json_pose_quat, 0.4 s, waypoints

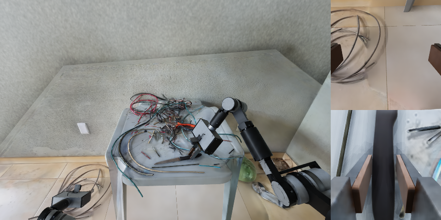R 643 -118 20, -11 46 -88, 97 23 0, 20. L 635 455 -257, 74 -1 -67, -1 -100 0, 74. Base. Camera 125 1 590, 85 0 -53, 0 -100 -1
{"right": {"position": [0.643, -0.118, 0.020], "rotation": [0.191, -0.600, -0.762, -0.151], "gripper": 0.020}, "left": {"position": [0.635, 0.455, -0.257], "rotation": [0.003, 0.914, -0.006, 0.406], "gripper": 0.074}, "base": [0.000, 0.000, 0.000]}

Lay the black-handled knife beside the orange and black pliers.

{"right": {"position": [0.655, -0.128, 0.041], "rotation": [0.165, -0.712, -0.659, -0.176], "gripper": 0.000}}
